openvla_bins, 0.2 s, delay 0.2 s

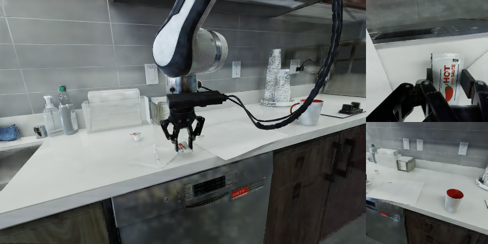R 2 77 558, 5 96 27, -96 12 -25, 42. Camera 270, -4 -96 -28

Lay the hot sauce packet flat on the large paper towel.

128 128 128 128 128 128 104
